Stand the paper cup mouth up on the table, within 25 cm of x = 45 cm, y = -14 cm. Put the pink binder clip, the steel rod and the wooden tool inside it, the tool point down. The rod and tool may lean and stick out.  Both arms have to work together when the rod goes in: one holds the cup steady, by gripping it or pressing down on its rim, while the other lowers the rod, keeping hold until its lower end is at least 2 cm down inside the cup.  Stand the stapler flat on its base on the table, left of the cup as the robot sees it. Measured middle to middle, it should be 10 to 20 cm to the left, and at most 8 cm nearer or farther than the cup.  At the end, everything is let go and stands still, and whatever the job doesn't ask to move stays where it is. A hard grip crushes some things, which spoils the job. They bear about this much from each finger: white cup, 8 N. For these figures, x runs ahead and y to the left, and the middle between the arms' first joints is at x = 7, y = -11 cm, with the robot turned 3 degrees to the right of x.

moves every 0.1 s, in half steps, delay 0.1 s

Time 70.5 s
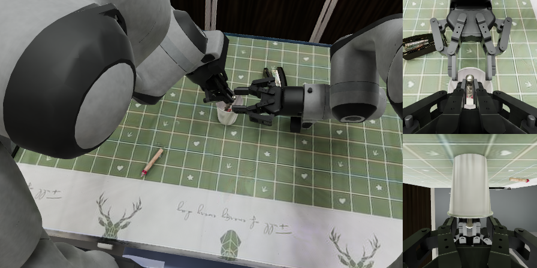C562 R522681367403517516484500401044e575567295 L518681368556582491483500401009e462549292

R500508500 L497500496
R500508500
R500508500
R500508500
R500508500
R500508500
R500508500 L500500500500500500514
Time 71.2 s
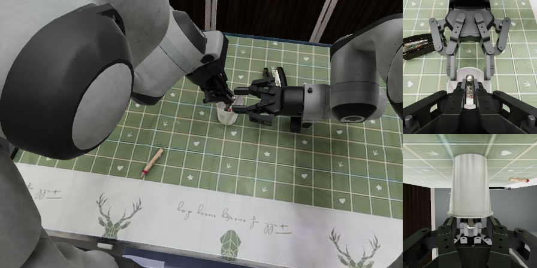C562 R522681367403517516484500401044e575567295 L518681368557582490483500401009e461548291

R500508500 L500502500500500500507
R500508500 L500502500500500500507
R500508500
R500508500
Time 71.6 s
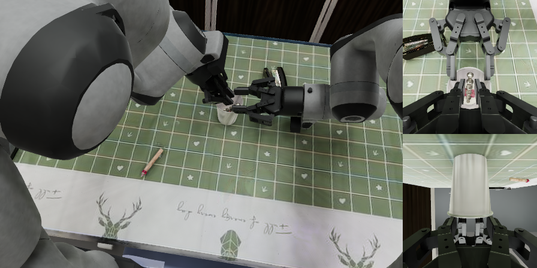C562 R522681367403517516484500401044e575567295 L518681368557582490483500401016e461548291

R500508500
R500508500
R500508500
R500508500
R500508500
R500508500
R500508500
R500508500
R500508500 L496490503
R500508500 L494478503
R500500500 L484450503
R500494500 L478424502
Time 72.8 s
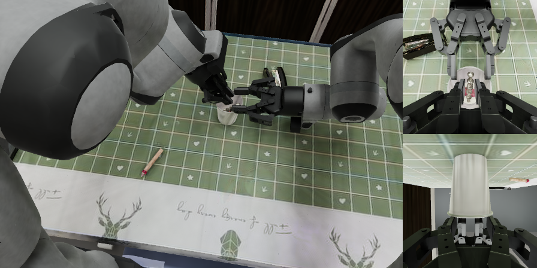C562 R522681367403517516484500401044e575567295 L518679368557582491483501401016e460548290

R512480498 L457412497499500504500
R524468496 L440410492499498508500
R525464494 L443430487499498508500
R543456489 L432448481500498512500
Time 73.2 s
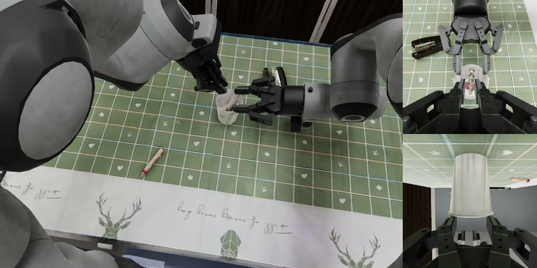C562 R523680368403517516483500401044e576567294 L511668370554583491483501401016e453544285

R556450481 L421464476499498518500
R565444473 L411472474500498522500
R551444463499492496500 L405472477502498522500
R532446458500490490500 L401472480504496522500
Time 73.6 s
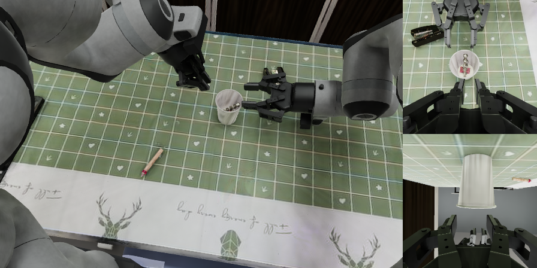C562 R531677369403518518482503402044e577565292 L499664367546588491482499402016e445541279

R511448454500486488500 L399470480506496523500
R499454456498488490500 L428476483505496517500
R478460453499486484492 L429476485505496517500
R460466452502484477492 L425476486505496517500
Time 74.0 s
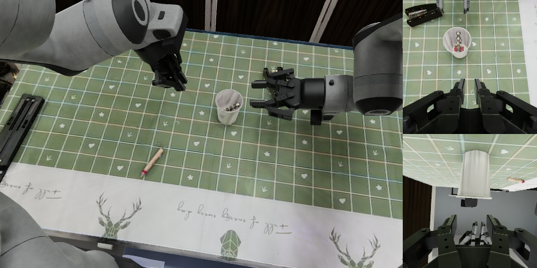C562 R532673366404522515486507401042e576562289 L486661365538592492482499402016e437539273

R443470449503480471494 L413476486506496521500
R452472453502484473500 L431478489505496517500
R450472452504482473500 L429476485505496517500
R453476451503482471500 L424476484505498519500
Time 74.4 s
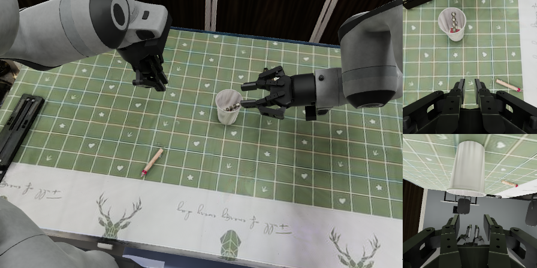C562 R524671364405531509495511401036e571557285 L475659363530595494483499402016e432539268

R451478447505480469500 L412474484504498522500
R462480454502484475500 L433478489505496517500
R460482454502482475500 L431476489505496517500
R458484452502480473500 L427474488505496519500
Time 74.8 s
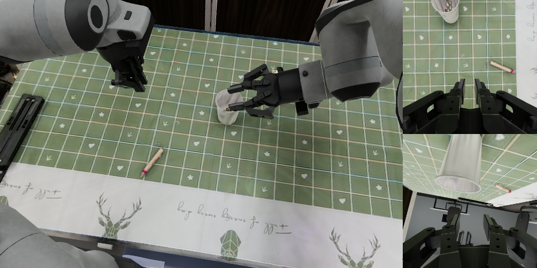C562 R517670360409541502505516401036e567554281 L463657362521598495482499402016e429539262

R453488451503478471500 L415474486506498523500
R464488455502482475500 L434476491505496519500
R458488454502480473500 L429476489507496519500
R454488453501476471500 L425476488508496521500
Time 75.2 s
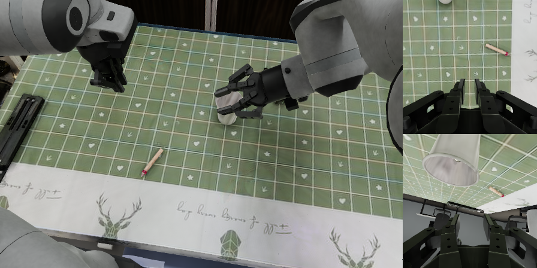C562 R509670357413550495516518403036e562552279 L452655360513599496482498402016e426539257

R454490453501476471500 L423476488508498521500
R441490449503470469500 L429476489507496519500
R431488449505466467500 L440478492507496517500
R448488458504472473500 L461482494504496513500
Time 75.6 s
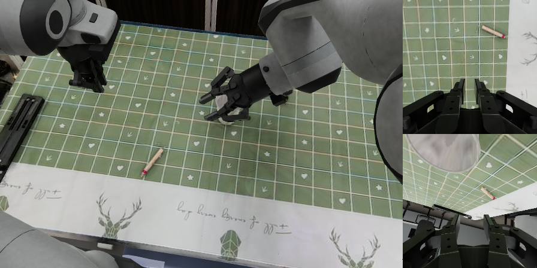C562 R500670352421560484533518407036e558550277 L441652358505600498482499402016e425540252

R443490461504470473500 L479486497504498510500
R443496461501466471500 L492490501503498508500
R463498470500474476500 L496492503503498508500
R455512473500470476500 L497494505503496508500
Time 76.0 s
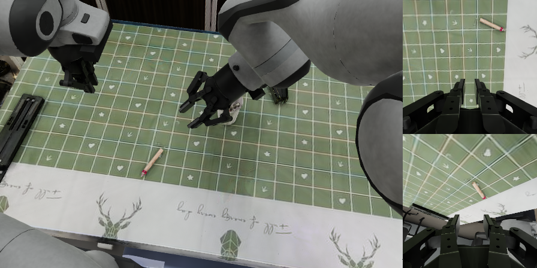C562 R489670346432568473550516415036e554550276 L439652357503600498482499402016e425540250

R451530474500464474500 L495494505503496506500
R467530481498472478500 L497494505503498506500
R461544482497470480500 L496494503
R463550484495470481500 L498496502
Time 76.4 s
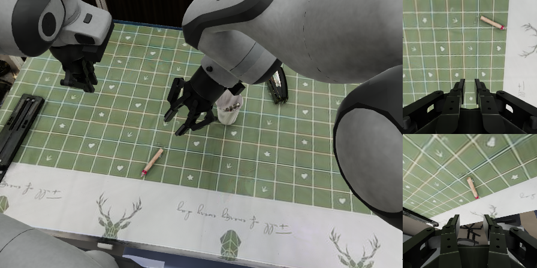C562 R482673343442573463564513424036e550552278 L439651358500600499483499401016e425540250

R471548486495470483500
R471544486493472483500
R476536488491476485500
R482526487492478487500
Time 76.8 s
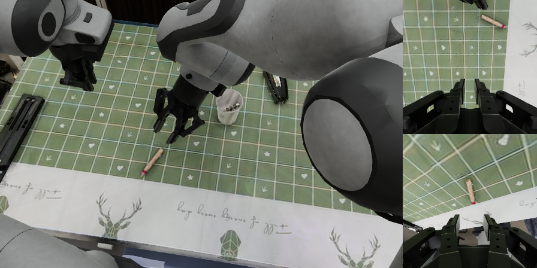C562 R476681341452576456575508434036e546557284 L438651358499600500484499401016e425540249

R486518488492482487500
R492512489492484489500
R499506492492488489500
R501504492494488489500
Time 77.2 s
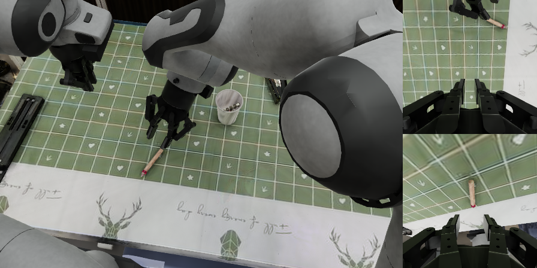C562 R472685340458576451580506441036e543561288 L438651358499600499484499401016e425540249

R503504491494490489500
R500504490494490489500
R500502488494490489500
R504500489494492489500
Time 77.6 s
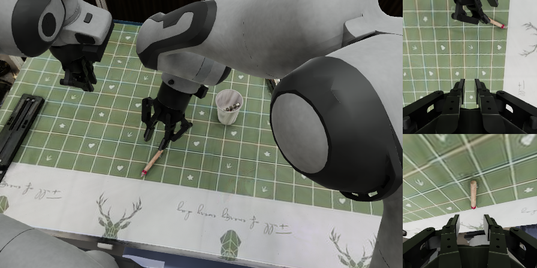C562 R471686339461576449583505444036e542563290 L438651358499600499484499401016e425540249

R509496492494494489500
R513492494494496491500
R515490493494498491500
R515490493494498491500
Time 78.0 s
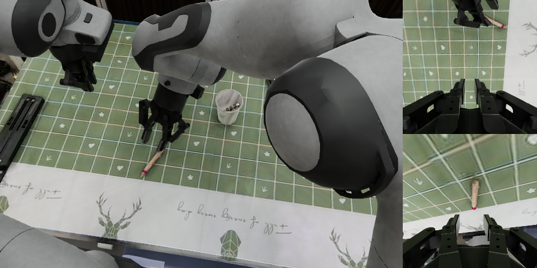C562 R470687339462576447584504446036e541564291 L438651358499600499484499401016e425540249

R517490493496498490500
R513490496497498492500
R512492498
R508494499
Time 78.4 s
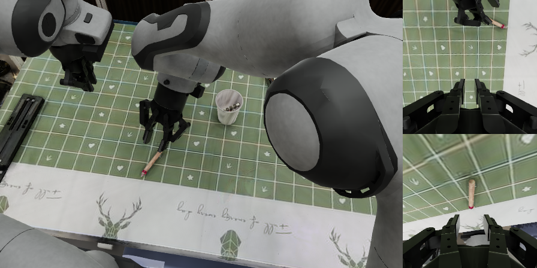C562 R471686338465576446584501446036e541564291 L438651358499600499484499401016e425540249

R506496499
R504498497
R502498498
R502498498
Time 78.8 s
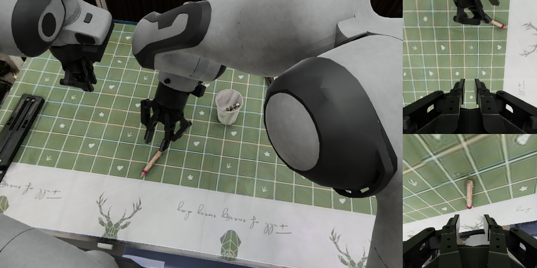C562 R472686339465576445584500446036e541564291 L438651358499600499484499401016e425540249

R502498498
R501498496
R501498496
R501498496
R501500496
R501500496
hold
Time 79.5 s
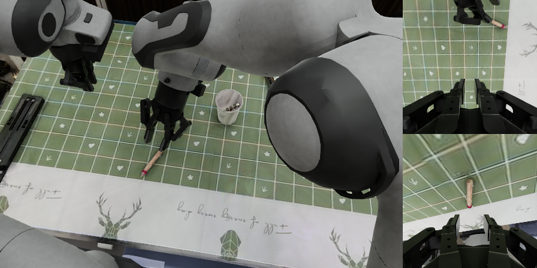C562 R472686338465576445584500446036e541564291 L439651358500600500484499401016e425540249

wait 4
R496512503
R496522503
R495546505
R491568508502502500500
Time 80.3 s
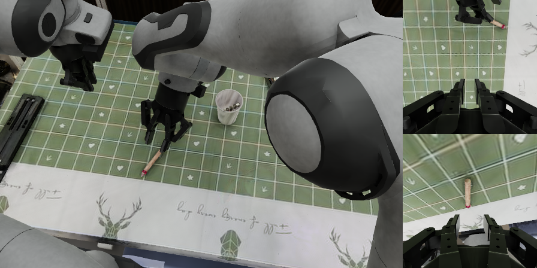C562 R472686337466576445585499447036e541565291 L439651358500600500484500401016e425540249

R489584510
R488592512
R488582512
R488568516
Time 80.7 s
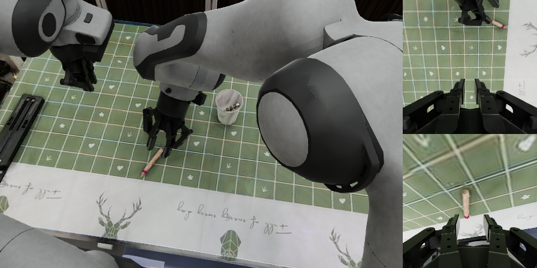C562 R472696336466576445584498446036e540568293 L439651358500600500483500401016e425540249

R487550520
R487536522
R487526522
R487520520
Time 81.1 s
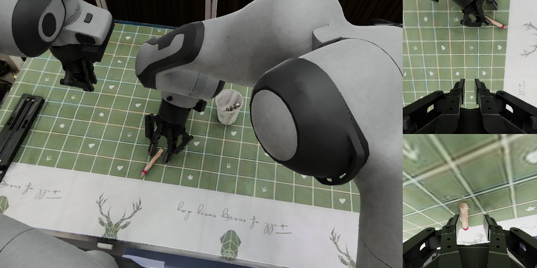C562 R472700336466576445584498446036e539570296 L439651358500600500483500401016e425540249

R487518520
R487518520
R488518516503500504464
R492514511500500502464
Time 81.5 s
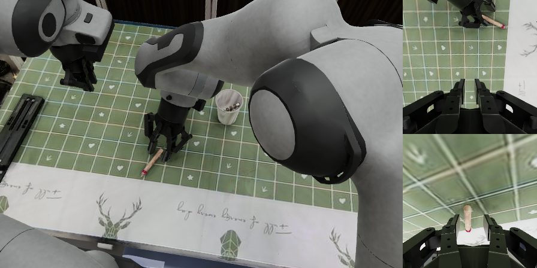C562 R471701338466577446584499446032e539571296 L439651358500600500483500401016e425540249

R495510505500500502468
R502508500498500500478
R503508495498502500488
R503508495498502500491
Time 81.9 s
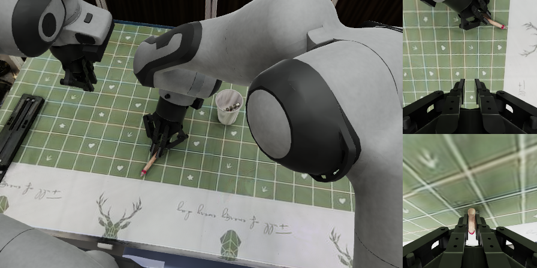C562 R470701339465577446584500446009e538572297 L439651358500600500483500401016e425540249

R503508495498502500491
R503508495498502500491
R503508495
R503508495
R503508495
R503508495
R503496495
R503484495
R506456497500502500491
R506426497502502498491
R512400498511502492491
R519380495518502485491
R528376487527502477491
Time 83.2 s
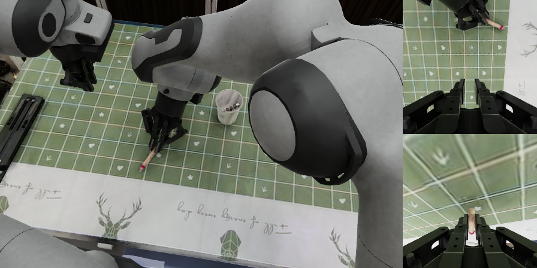C562 R470694342466580450584502446009e539568293 L439651358500600500483499401016e425540249

R535380480534502472491
R541388477542504469491
R547396476545504466491
R551402477547506466491
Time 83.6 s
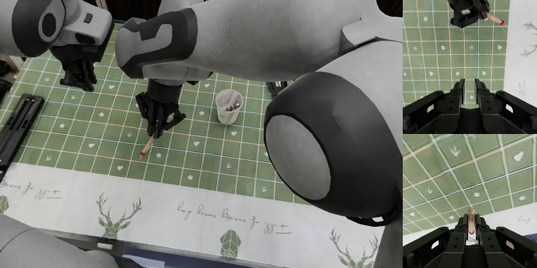C562 R472679344478591466585501448009e540557281 L439651358500600500483499401016e425540249

R553404479547506466491
R556408481545506468491
R558410482546508470491
R567424487546508470491
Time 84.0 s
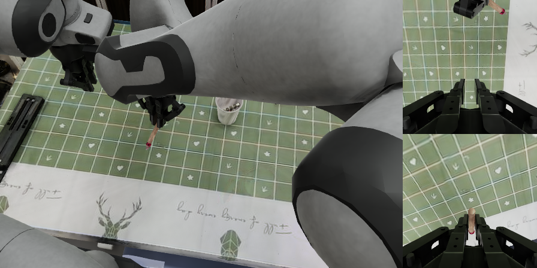C562 R476667345493599489586500449009e541548268 L439651358500600500483499401016e425540249

R575438490548508472491
R590460493546508472491
R599478496546508472491
R605488497546508472491
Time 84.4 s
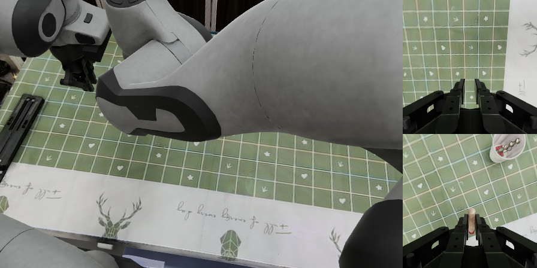C562 R484660348509599513586499448009e544543258 L439651358500600500483499401016e425540249

R607492499546508474491
R603490497545508476491
R594486495541506479491
R580484491534506484491
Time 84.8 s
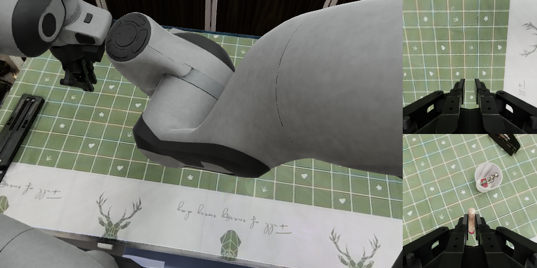C562 R497660351523591535586498448009e547542253 L439651358500600500483499401016e425540249

R569482491528506487491
R563480492525508490491
R560480494521508492491
R558482493517508493491
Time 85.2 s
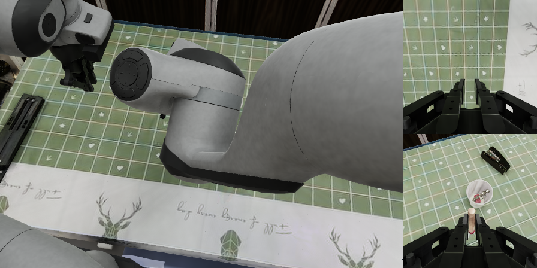C562 R502659352529584546586498449009e548541251 L439651358500600500483499401016e425540249

R556484493515508495491
R549484490513508496491
R549484490513508496491
R549484490513508496491
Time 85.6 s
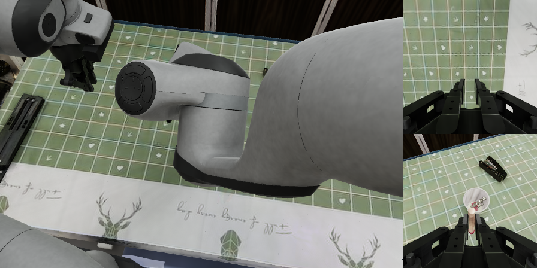C562 R505658354531581551586499449009e549541250 L439651358500600500483499401016e425540249

R551484490513508494491
R547484488512510496491
R542486487508510497491
R538486486506510497491
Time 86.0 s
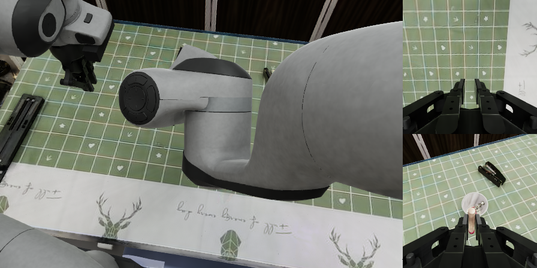C562 R507658354532578553586500449009e549540249 L439651358500600500483499401016e425540249

R536486486506510497491
R536486486506510497491
R536486486506510497491
R530486487504508497491
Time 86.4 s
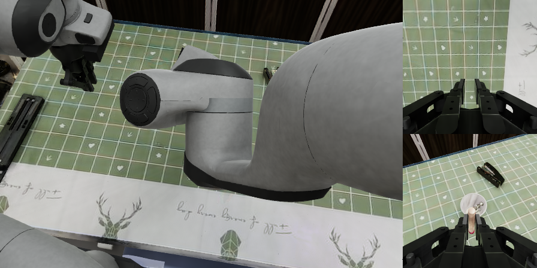C562 R509657354533578554585500447009e550540248 L439651358500600500483499401016e425540249

R520488489
R511492492
R501498496
hold
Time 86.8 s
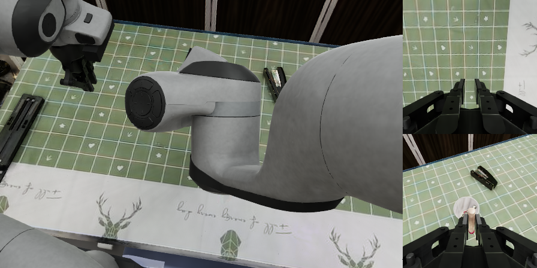C562 R512655352535576554584500445009e551540246 L439651358500600500483499401016e425540249

R496504503
R496506503
R497504505
R497504505
R496504503
R496504503
R496504503
R496504503
R497502505
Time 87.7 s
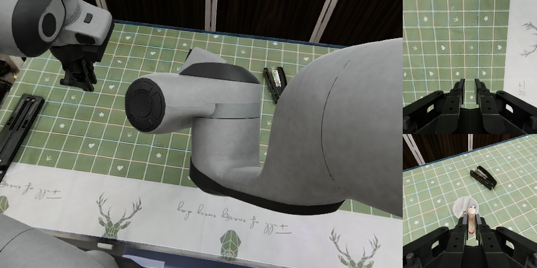C562 R512656352535576554584500445009e551540245 L439651358500600500483499401016e425540249

R497502505
R496500503
hold
hold
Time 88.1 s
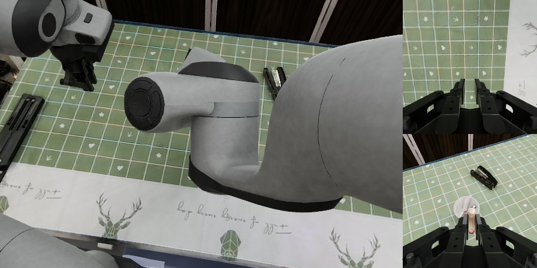C562 R511656352535577554584500445009e551540246 L439651358500600500483500401016e425540249

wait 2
R505504507
R511506516
R523514539
R534522561
R538534573
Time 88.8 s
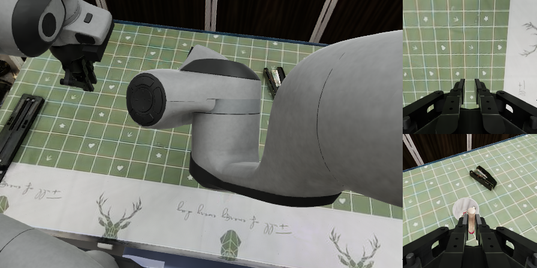C562 R514657355537577553582499443009e550540249 L439651358500600500483500401016e425540249

R537546579500494502491
R524566563500492502491
R511576545500492502491
R498564527502494502491
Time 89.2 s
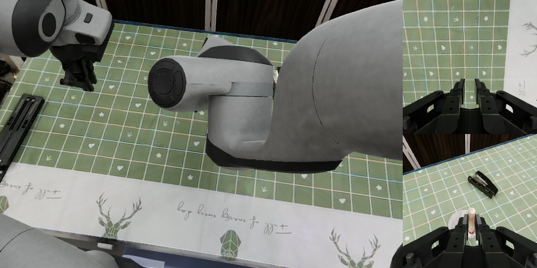C562 R521663364537577552583498444009e549542257 L439651358500600500483500401016e425540249

R490558516503496504491
R488548512505496503491
R489540510505496505491
R489534508505494503491
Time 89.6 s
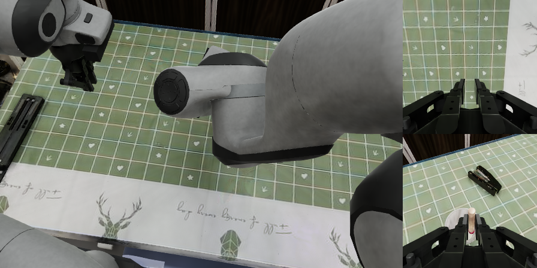C562 R520672365538577552583498444009e547545263 L439651358500600500483500401016e425540249

R491530508503494504491
R491526508503494504491
R491524508503496506491
R493522507503496506491
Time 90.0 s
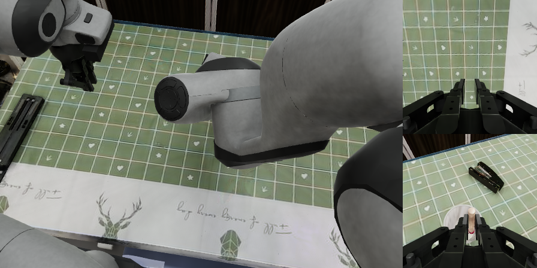C562 R520675365538577552583497444009e546546266 L439651358500600500483500401016e425540249

R493518507503496506491
R495518507503496504491
R495518507505496503491
R493514507505494503491
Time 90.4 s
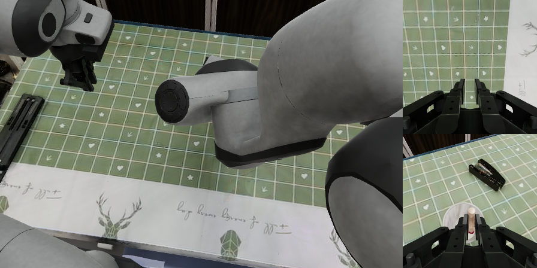C562 R520678365537577552583498444009e546547268 L439651358500600500483500401016e425540249

R493510505503494504491
R495506505503496504491
R493502505503496504491
R495502505503496504491
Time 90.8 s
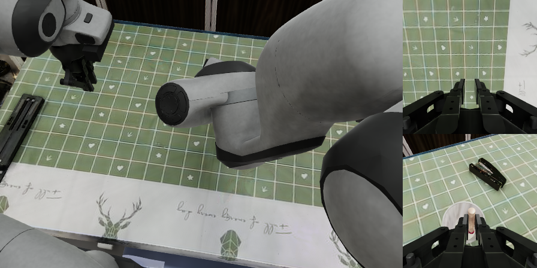C562 R520679365537577552583498444009e545548269 L439651358500600500483500401016e425540249

R495502505503496504491
R496504503503496504491
R496502501
hold
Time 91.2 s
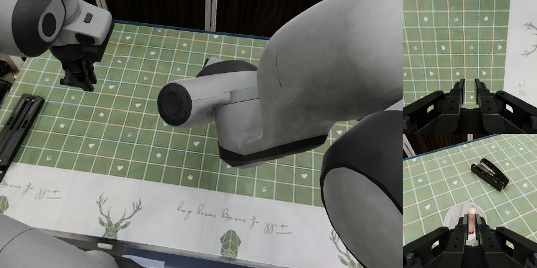C562 R520679366535577554584500445009e545548269 L439651358500600500483500401016e425540249

hold
hold
hold
hold
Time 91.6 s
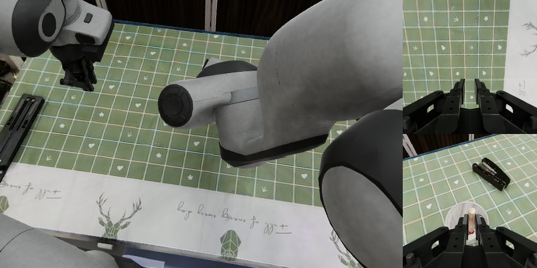C562 R519679366535577554584500446009e545548269 L439651358500600500483500401016e425540249

hold
hold
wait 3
R502500498500500500514 L511504502500494500540
R502500498500500500510 L523506504500488500540
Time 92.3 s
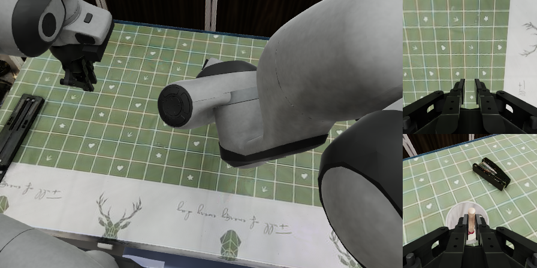C562 R519679366535577554584500446009e545548269 L439651358500600500483500401019e425540250

R502500498500500500510 L550514510500476500540
L574520516500464500534
L563518516500470502525
R500488498 L570522519500466502516
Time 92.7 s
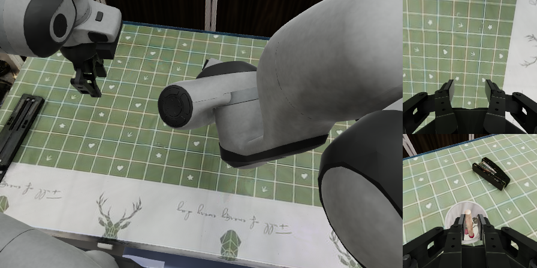C562 R519679366535577554584500446019e545548269 L446652359501600499495499400055e427539252

R497480496 L575524522500462502507
R497476494 L566522522502464502500
R494454487 L575524522502462502500
R492436479 L581526523500458502500
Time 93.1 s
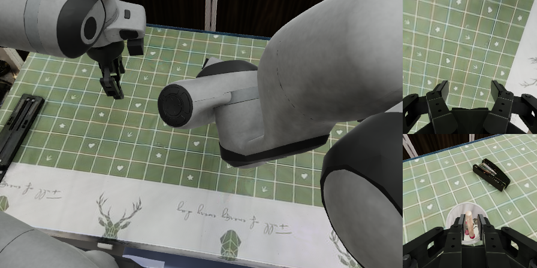C562 R519677366535576555584501446019e546547267 L456655361501600499511499401062e431539258

R492436475 L570522521500462502500
R509430468494500499500 L577524524500462502500
R528430463492500499500 L581526525500458502500
R537442464490500500500 L571522523502462502500
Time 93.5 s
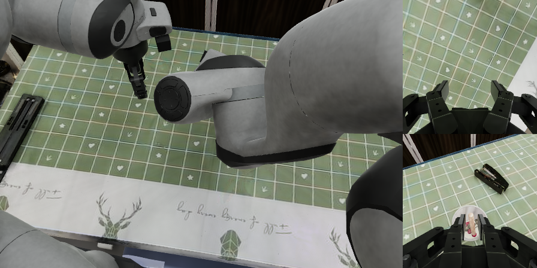C562 R518669364533577555584502446019e548544261 L467658363500600499530499404062e435539264

R561452464486500502500 L573524523502464502500
R581462464485500507500 L573524523502464500500
R592470465481500509500 L573522523500462500500
R600472465482500511500 L575522522500462500500
